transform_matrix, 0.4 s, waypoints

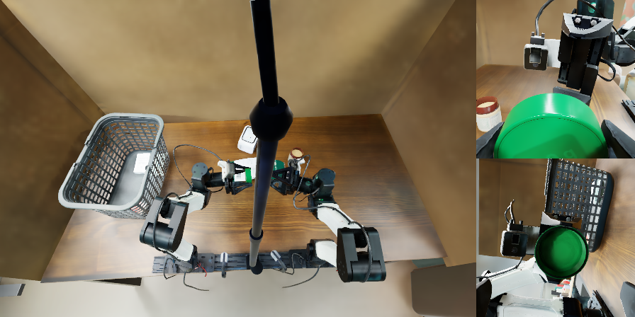R 258 -88 233, 29 96 0, 13 -4 -99, 102. L 273 2 228, 4 -100 3, -100 -4 1, 66. Camera -124 41 993, 53 0 -85, -3 -100 -2
right matrix: 0.950 0.125 0.288 0.258 -0.285 -0.041 0.958 -0.088 0.132 -0.991 -0.003 0.233; gripper: 0.102
left matrix: 0.011 -0.999 0.044 0.273 0.034 -0.043 -0.998 0.002 0.999 0.012 0.033 0.228; gripper: 0.066

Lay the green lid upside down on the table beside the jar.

right matrix: 0.960 -0.014 0.281 0.252 -0.281 0.001 0.960 -0.072 -0.014 -1.000 -0.003 0.228
left matrix: 0.011 -0.999 0.044 0.273 0.034 -0.044 -0.998 0.002 0.999 0.013 0.033 0.228; gripper: 0.025
